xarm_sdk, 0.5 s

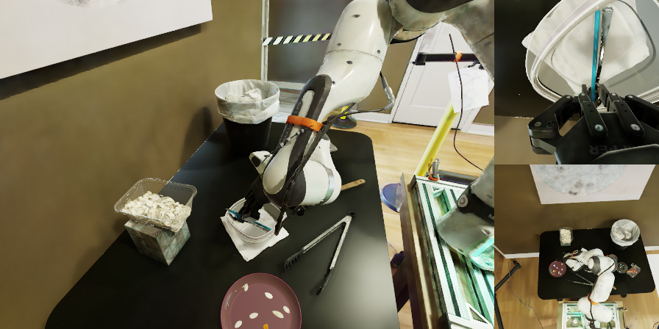R 580 120 71, 49 15 -86, -30 95 0, 26. Camera 364 560 628, 33 -73 -60, -92 -39 -3
arm.set_servo_cartesian([580.2, 120.0, 70.7, -179.9, 31.0, -162.6])
arm.set_gripper_position(249)

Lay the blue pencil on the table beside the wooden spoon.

arm.set_servo_cartesian([579.1, 119.3, 73.9, -179.9, 30.8, -162.4])
arm.set_gripper_position(254)
